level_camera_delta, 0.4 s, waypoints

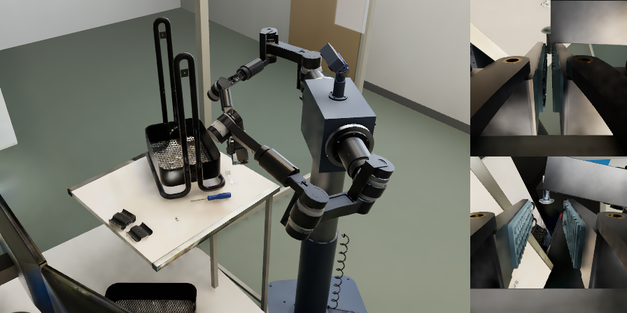R 2 1080 1560, 15 50 -85, 9 -87 -49, 25. L 34 1077 1545, 10 85 52, -16 -50 85, 4. Camera 1251, 0 56 83, 100 0 0

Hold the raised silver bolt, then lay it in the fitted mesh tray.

R505506492500500500501 L500500500500500500496
